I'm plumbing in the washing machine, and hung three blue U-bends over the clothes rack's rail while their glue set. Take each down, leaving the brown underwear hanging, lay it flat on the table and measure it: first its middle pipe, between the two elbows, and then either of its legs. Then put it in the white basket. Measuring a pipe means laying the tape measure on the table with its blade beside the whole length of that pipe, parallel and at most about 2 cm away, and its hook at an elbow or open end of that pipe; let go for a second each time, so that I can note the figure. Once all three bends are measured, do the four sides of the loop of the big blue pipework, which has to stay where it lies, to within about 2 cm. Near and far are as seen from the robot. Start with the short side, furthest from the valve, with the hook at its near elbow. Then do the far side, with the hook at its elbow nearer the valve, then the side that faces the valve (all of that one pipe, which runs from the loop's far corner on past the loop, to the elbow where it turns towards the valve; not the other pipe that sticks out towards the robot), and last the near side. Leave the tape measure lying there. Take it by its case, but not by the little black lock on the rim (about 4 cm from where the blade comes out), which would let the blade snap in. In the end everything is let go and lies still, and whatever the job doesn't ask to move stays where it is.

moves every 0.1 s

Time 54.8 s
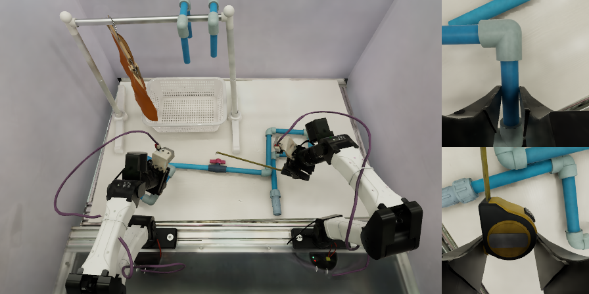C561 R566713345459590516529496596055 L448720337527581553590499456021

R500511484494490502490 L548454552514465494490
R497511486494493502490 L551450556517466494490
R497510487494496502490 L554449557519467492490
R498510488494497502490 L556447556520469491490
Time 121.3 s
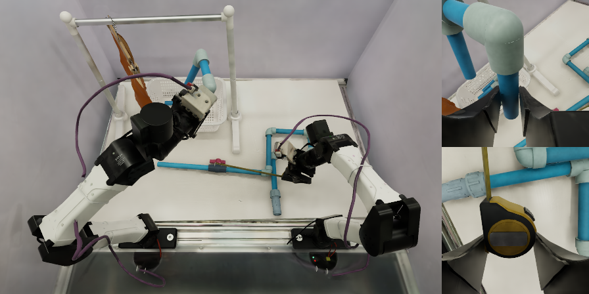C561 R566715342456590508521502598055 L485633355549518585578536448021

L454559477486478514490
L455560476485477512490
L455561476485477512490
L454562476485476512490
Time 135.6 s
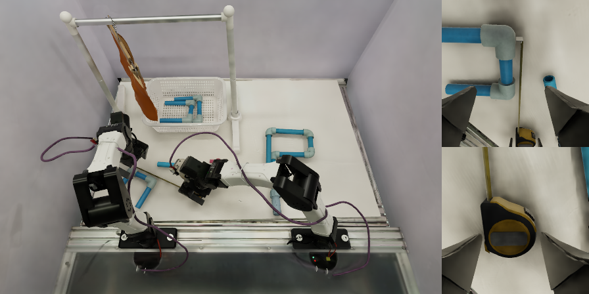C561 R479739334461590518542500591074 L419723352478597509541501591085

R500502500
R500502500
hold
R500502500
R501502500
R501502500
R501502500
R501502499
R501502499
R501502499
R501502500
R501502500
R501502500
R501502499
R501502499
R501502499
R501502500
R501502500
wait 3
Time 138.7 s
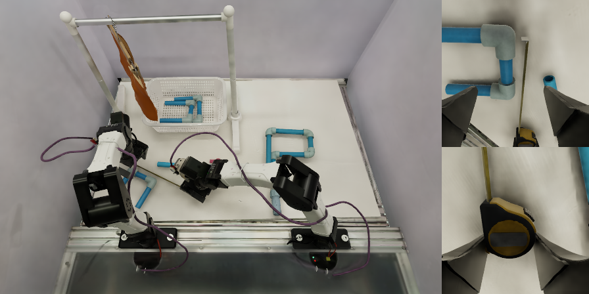C561 R480739334462590520547500588054 L419723352478597508541501591077

R518470492500520500490 L504520492500502499475
R517467492501521501490 L505527490500502499485
R510469496501516502490 L504533493501502500485
R506475499501511502490 L503537498503502500494
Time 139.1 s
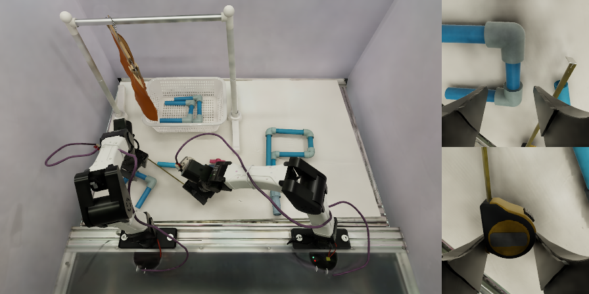C561 R484735331467591525560500580054 L419730349478597506541504591055

R504482501501507502490 L502535502503502500500
R503484501501504501490 L502532504503502500500
R502484502502503502490 L501521505503502500500
R501484501502502502490 L502513504503502500500
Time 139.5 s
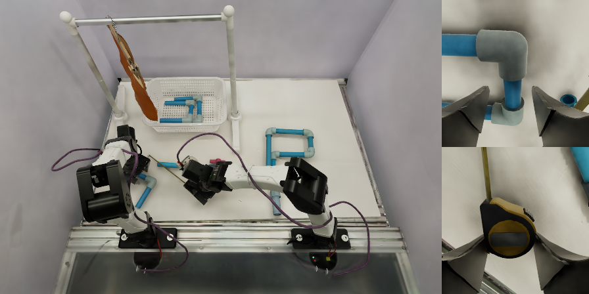C561 R485734331468591527563499578054 L419737349478597507542503591053

R500484501 L502507503
R499487501 L503507500
R499493500 L503507498500501500460
L503507497500501499460
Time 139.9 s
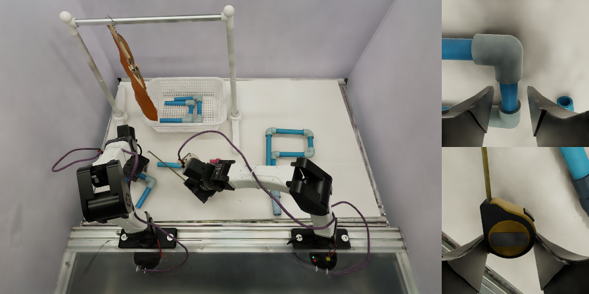C561 R485730332467590529564499577054 L419738350478597509542501591031

L503506497500501499460
L503505498500501499480
L503505498500501499480
L503505498500501499480
L503505498
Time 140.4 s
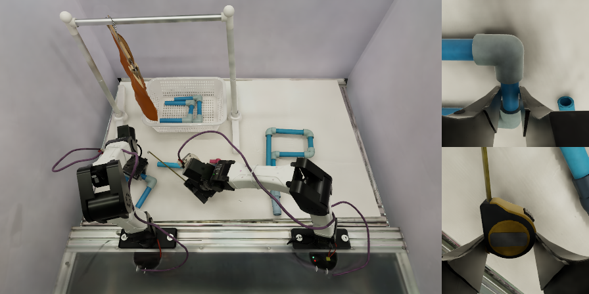C561 R485730332467590528564499577054 L419738350478597509542501591021

L503505498
L503505498
L503505498
L503495497500506499490
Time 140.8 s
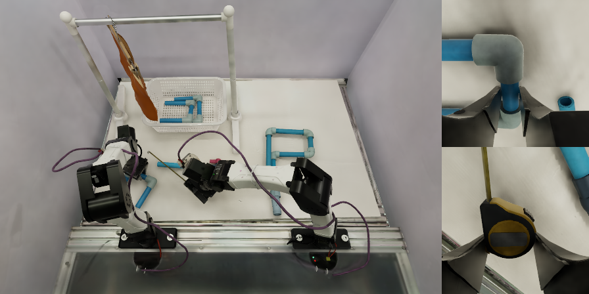C561 R485730332467590528564499577054 L419738350478597509543502590021

L503485496500511499490
L503484491500520499490
L502483487500527499490
L501486482500533500490
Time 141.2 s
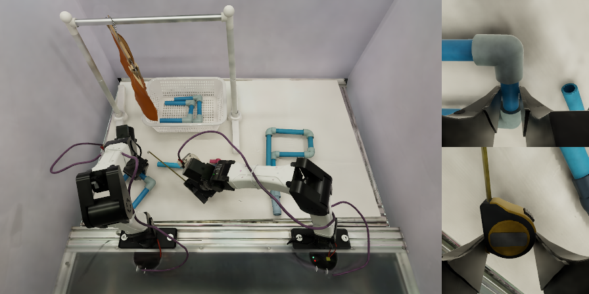C561 R485730332467590528564499577054 L420735349480597514558500581021

L501492478499537500490
L501495476498538500490
L500495478499539500490
L500494480500540499490
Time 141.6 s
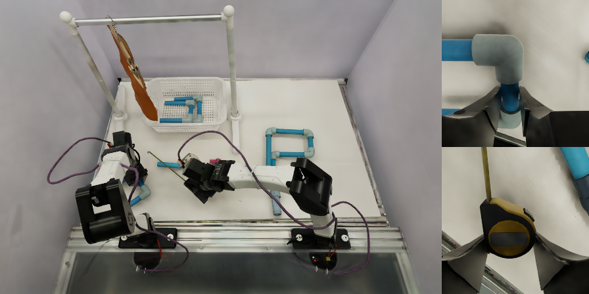C561 R485730332467590528564499577054 L420734342486597518582501557021

L500494481501540499490
L500495480501540499490
L502496479500541499490
L502496479500541499490
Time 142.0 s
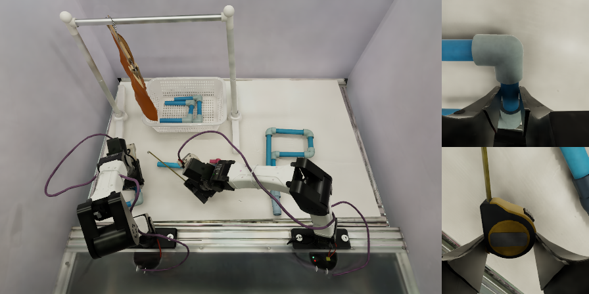C561 R485730332467590528564499577054 L418734336493597523597501524021

L503496479500541499490
L503496480500540499490
L504496480500538499490
L504502485500531498490
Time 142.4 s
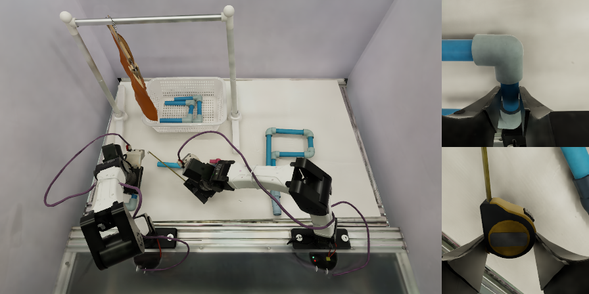C561 R485730332467590528564499577054 L418733331501597523599502489021

L505508488500523498490
L505512493500515497490
L504513497501509498490
L502508503502504498490
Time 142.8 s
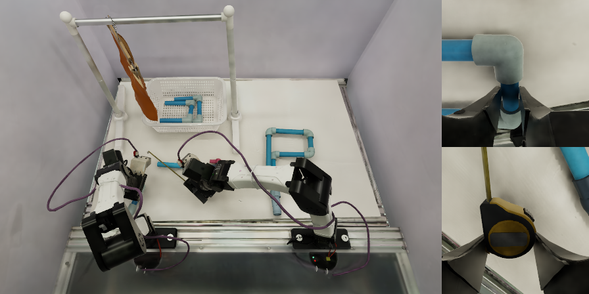C561 R485730332467590528564499577054 L419737327505598520597500475021

L500503506503502499490
L500500507504501499490
L501500506503501498490
L501499505503500498528
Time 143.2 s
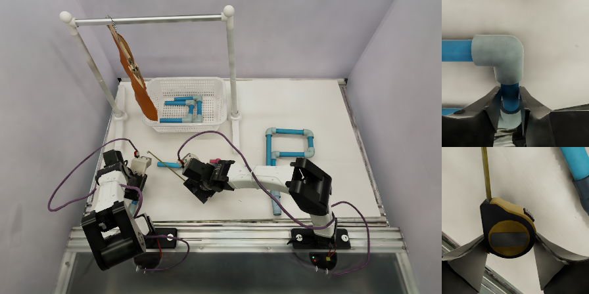C561 R485730332467590529564499577054 L418738328505598521596500473021

L502499504503500498528
L502499503502500498526
L502499502
hold
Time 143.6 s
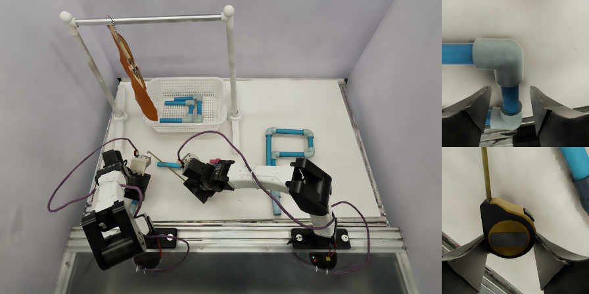C561 R485730332467590529564499577054 L419738329506597523596500473048

hold
hold
hold
hold
R491500503500494500490 L500488499
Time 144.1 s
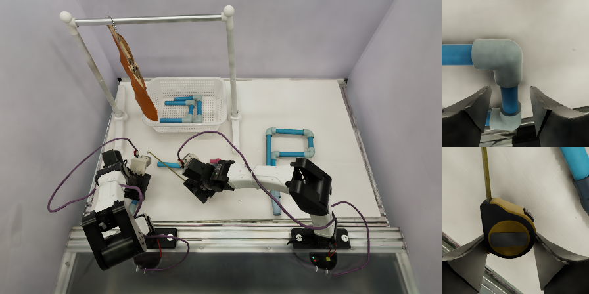C561 R484730332467590529564499577054 L419738329507597523596499473048

R483501507500489500490 L500477499
R474502510500482500490 L494465502504500499510
R472505510499477498490 L488458507508500499510
R473506512499475498490 L482464508512500497523
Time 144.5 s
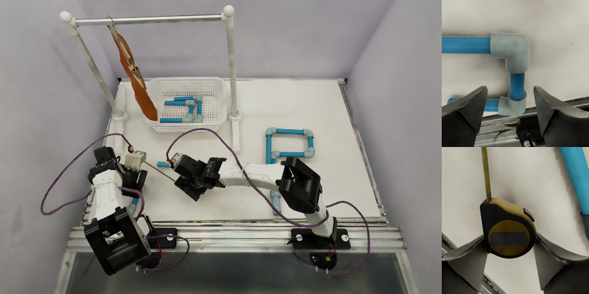C561 R474730334461589524552500585054 L416729331506596529597501476059

R475506513499474497490 L482472508514502495516
R480506511499475496490 L482479509516503494524
R483505508499476495490 L483480512517505495514
R494505503498482495490 L491484512513506496510
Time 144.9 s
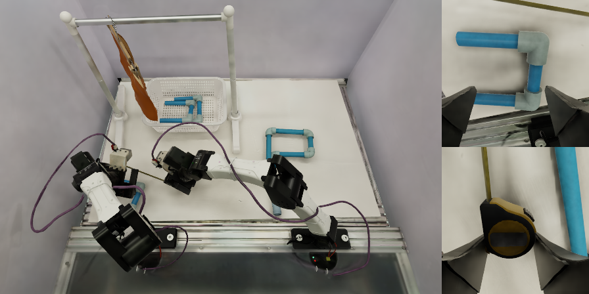C561 R464731339456588517534499594054 L409724332509590542598500479085

R504504499498488495490 L498488511509507498500
R511504497497493495490 L503492508505506498500
R511503498498495496490 L503493506503504499500
R509502499498497497490 L502494505502503499500
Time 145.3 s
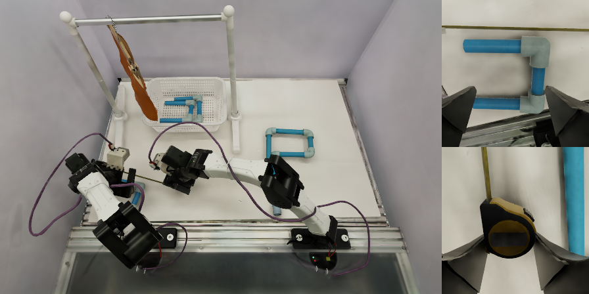C561 R464732339457589513528499596054 L408723333512588546597499476086

R508501500498497498490 L502494504
R507501500498498498490 L501495503
R505501500 L501497502
R503500499
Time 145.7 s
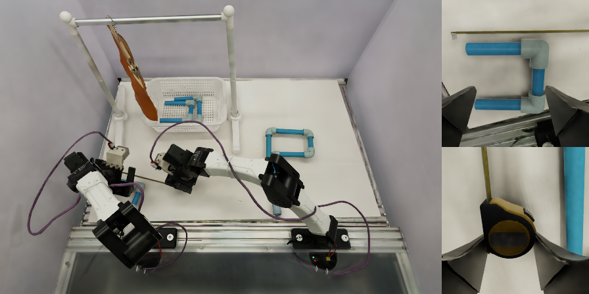C561 R465732339458590511526500597054 L408722334513587547597499474086

R501500498
hold
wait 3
R502506497
R504512494
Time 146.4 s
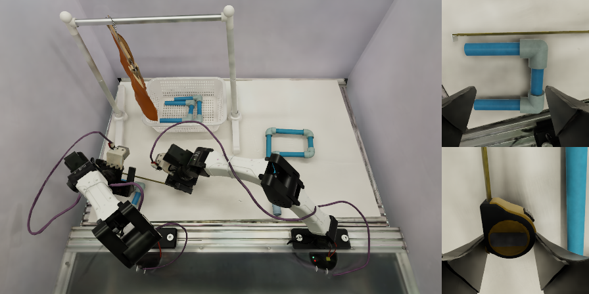C561 R466733339459591510526500597054 L408722334514588546597499474086

R504517494
R500516496
R494505500502501504490
R491499501502501505490
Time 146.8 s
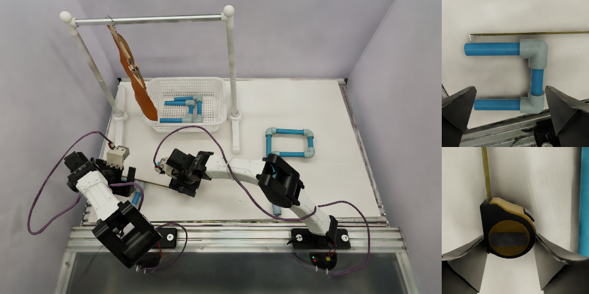C561 R468739338461592510526501597054 L408722334514588546597499474086

R494498500502501504490
R496498500501501503490
R497498500
R497498500
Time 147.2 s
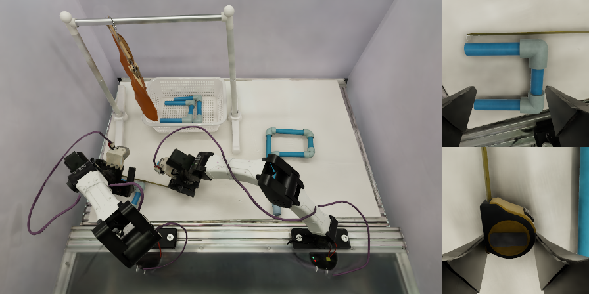C561 R467739338460591510526500597054 L408722334514588546597499474086

R498498499
R499497499
R499497500
R499497500
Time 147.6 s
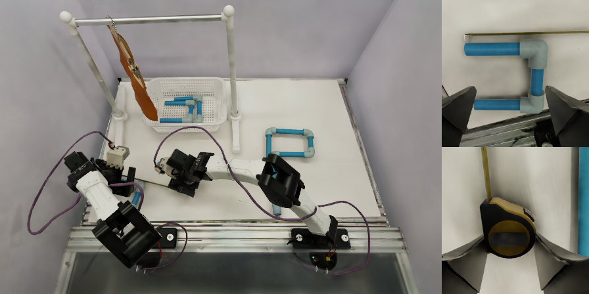C561 R467739339459590511526500597054 L408722334514588546597499474086

R500497500
R500497500
R500498500
R500498500
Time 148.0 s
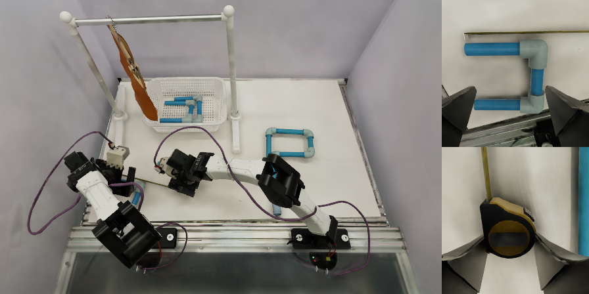C561 R467739338458590511526501596054 L408722334514588546597499474086

R500498500
R500498500
R499498500
R499498500
R499498500
R499498500
R499498500
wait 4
R500498501500500500520
R500498500500500500520
R500498500500500500519
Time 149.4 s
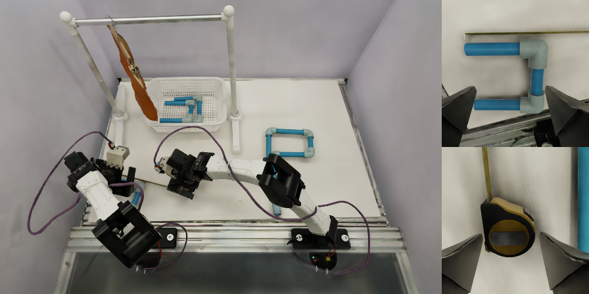C561 R467738338458590511526501596073 L408722334514588546597499474086

hold
R501504500
R501505500
R501505500
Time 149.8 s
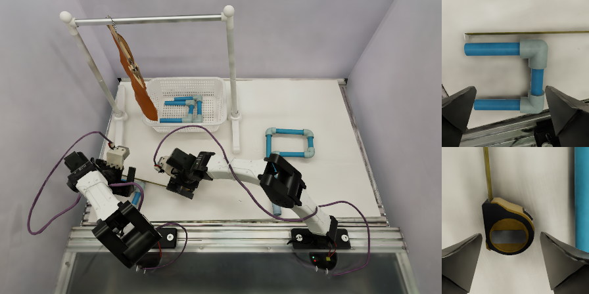C561 R466737339457590511526500596074 L408722334514588546597499474086

R501505500
R502506500
R503509499
R504512498500501498500
R503511499
R503511498
R503511499
R503511499
R504511499
R504511500
R503511499
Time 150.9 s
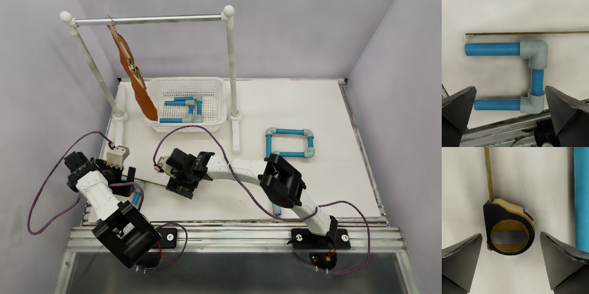C561 R466737338457590512527500596074 L408722334514588546597499474086

R503510499
R502508500
R502507500
R501505500
